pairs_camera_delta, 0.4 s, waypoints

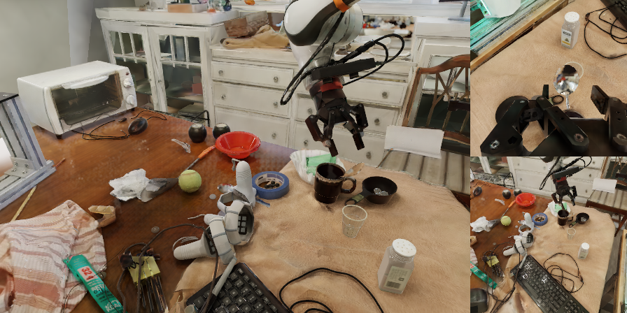R 257 -16 690, 28 94 -20, -95 24 -17, 63. Camera 523, -2 -86 -51

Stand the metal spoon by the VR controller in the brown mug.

position x=-6 y=-21 z=+0 rotation rx=+0.3 ry=-0.3 rz=+0.0 grip=-1
